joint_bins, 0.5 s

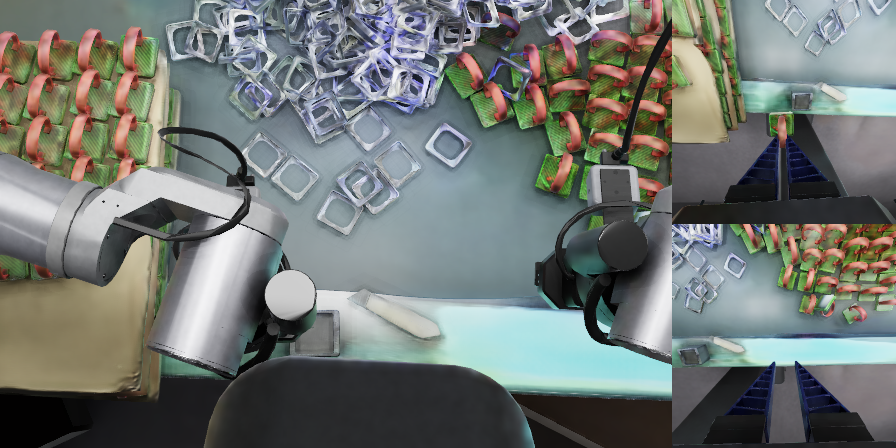R joints -62 -88 68 -140 -72 72 -17, 250 -253 166, 14 0 -99, 1 -100 0, 29. L joints -78 48 -68 -135 81 92 -20, 195 77 187, -1 0 -100, 6 -100 -1, 11. Camera 138 -8 1127, 17 1 -99, 4 -100 0

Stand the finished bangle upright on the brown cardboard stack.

128 128 128 128 128 128 128 74 142 183 131 100 130 113 151 0
